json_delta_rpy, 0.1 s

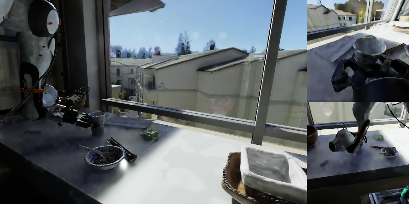R 585 208 61, 66 -68 -33, -72 -70 0, 87. Camera 5 -468 374, 84 49 -22, 51 -86 2

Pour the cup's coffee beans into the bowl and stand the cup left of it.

{"arm": {"position": {"x": -2.2, "y": 1.0, "z": 0.5}}}
